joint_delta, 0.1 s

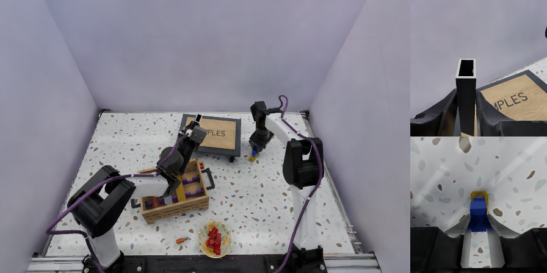R joints 9 133 113 -60 15 52, 472 -244 43, 20 -22 -95, -70 -71 1, 20. L joints -39 104 49 71 -16 25, 435 39 255, 90 -36 26, -26 -91 -33, 20. Camera -110 21 871, 62 -2 -78, -2 -100 2

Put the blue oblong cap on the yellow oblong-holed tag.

R500511499502498500480 L500500500500500500480
